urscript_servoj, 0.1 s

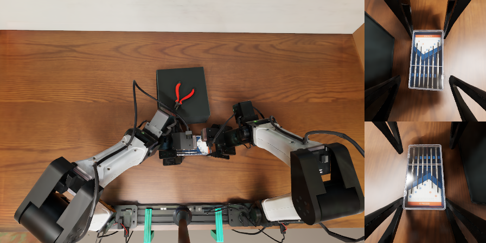R joints 10 97 40 -26 -37 -78, 240 -100 17, -3 61 -79, 100 5 0, 71. L joints -36 93 42 -15 24 48, 238 5 33, 9 -54 -84, -100 -3 -9, 90. Camera 64 27 790, 33 -4 -94, -2 -100 3
servoj([0.1830, 1.6916, 0.6990, -0.4531, -0.6540, -1.3544]) # right
rq_move(55) # right
servoj([-0.6211, 1.6230, 0.7301, -0.2534, 0.4118, 0.8437]) # left
rq_move(1) # left

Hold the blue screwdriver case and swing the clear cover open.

rq_move(62) # right
servoj([-0.6315, 1.6706, 0.7145, -0.2049, 0.4106, 0.8415]) # left
rq_move(0) # left
